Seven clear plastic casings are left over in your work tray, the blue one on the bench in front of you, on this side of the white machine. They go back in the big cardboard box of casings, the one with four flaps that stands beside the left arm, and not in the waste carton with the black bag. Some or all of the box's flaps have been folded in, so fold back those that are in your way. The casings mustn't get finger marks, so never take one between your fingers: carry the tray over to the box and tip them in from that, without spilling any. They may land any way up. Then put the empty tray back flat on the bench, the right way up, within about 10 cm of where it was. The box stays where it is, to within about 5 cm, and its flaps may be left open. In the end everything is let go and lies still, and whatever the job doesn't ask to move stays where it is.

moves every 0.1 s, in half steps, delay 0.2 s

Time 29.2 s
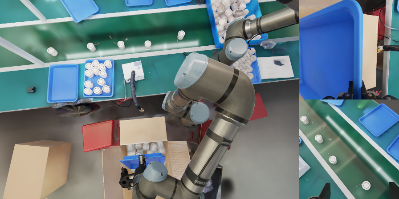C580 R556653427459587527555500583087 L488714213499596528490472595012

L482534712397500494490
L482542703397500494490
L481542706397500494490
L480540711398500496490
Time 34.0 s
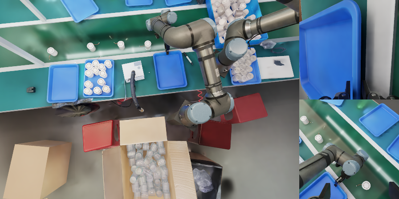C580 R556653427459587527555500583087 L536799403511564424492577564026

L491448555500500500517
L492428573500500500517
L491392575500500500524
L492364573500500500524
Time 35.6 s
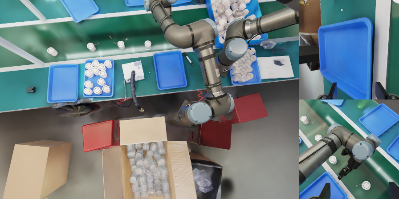C580 R556653427459587527555500583087 L534772419511564424491577563061

hold
hold
hold
hold
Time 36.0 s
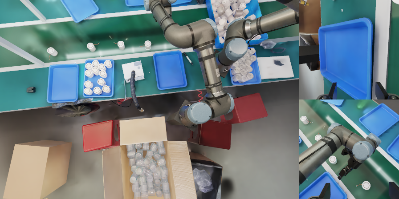C580 R556653427459587527555500583087 L534772419511564424491577563061

hold
hold
hold
hold
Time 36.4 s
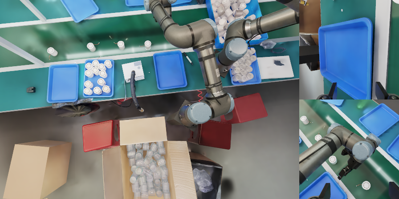C580 R556653427459587527555500583087 L534772419511564424491577563061

hold
hold
hold
hold
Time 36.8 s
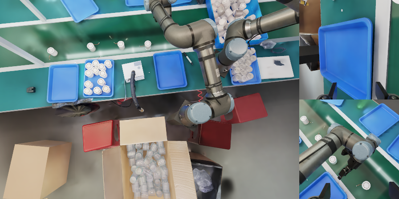C580 R556653427459587527555500583087 L534772419510564424491577563061

hold
hold
hold
hold
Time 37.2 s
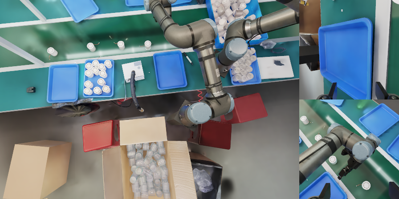C580 R556653427459587527555500583087 L534772419510564424491577563061

done
